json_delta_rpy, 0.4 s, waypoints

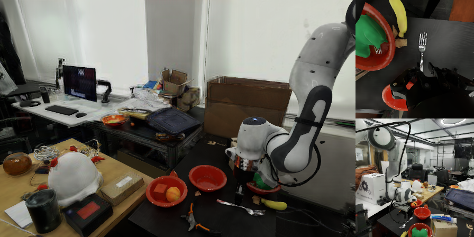R 511 40 48, 1 1 -100, -39 92 0, 35. Camera 273 594 611, 68 -63 -37, -67 -74 1

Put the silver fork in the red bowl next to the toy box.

{"arm": {"position": {"x": 1.2, "y": -1.8, "z": -33.5}, "rotation": {"roll": -0.1, "pitch": 0.8, "yaw": 0.6}, "grip": 0.41}}
